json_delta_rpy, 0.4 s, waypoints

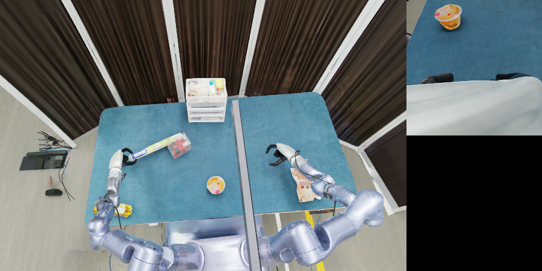R 409 -297 114, -7 78 -63, 99 -1 -12, 59, tips -4 87 124, -14 135 140, -22 84 85, -38 77 76, -54 79 68. L 502 392 65, 36 -75 -55, 89 45 -3, 36, tips -6 90 117, 8 121 141, 19 82 84, 32 76 70, 49 80 63. Camera -8 56 1256, 45 -3 -89, -9 -100 -1

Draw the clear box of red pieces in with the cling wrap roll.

{"right": {"position": {"x": 0.0, "y": 0.1, "z": 0.1}, "grip": 0.62, "thumb": {"thumb_x": 0.1, "thumb_y": 0.3, "thumb_z": -0.4}, "index": {"index_x": -0.1, "index_y": -0.6, "index_z": 0.0}}, "left": {"position": {"x": -49.0, "y": -25.9, "z": -1.3}, "rotation": {"roll": 1.5, "pitch": -0.4, "yaw": -11.7}, "grip": 0.00, "thumb": {"thumb_x": 0.0, "thumb_y": -0.1, "thumb_z": 0.2}, "index": {"index_x": 0.0, "index_y": -0.3, "index_z": -0.1}}}
